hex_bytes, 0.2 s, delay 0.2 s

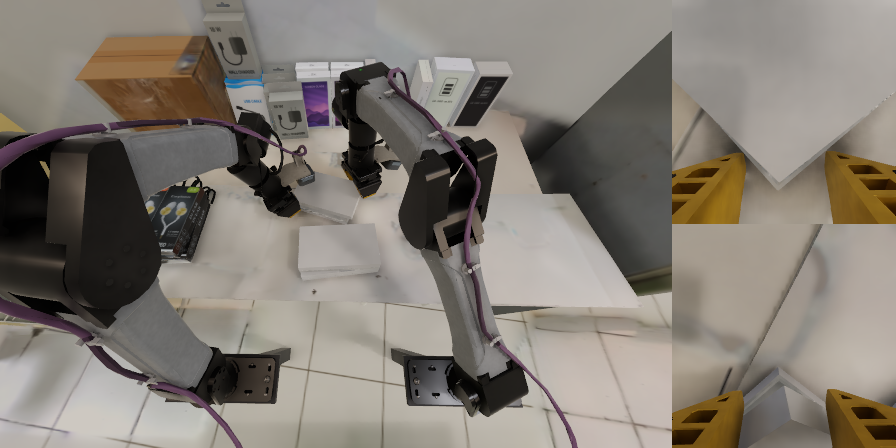R 54 476 334, 4 99 -17, 42 -17 -89, 44. L -126 499 304, 34 94 8, 49 -10 -87, 43. Camera 525, -1 90 43, 100 2 0

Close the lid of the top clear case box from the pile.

8148038157F980280387A800800800800800800882
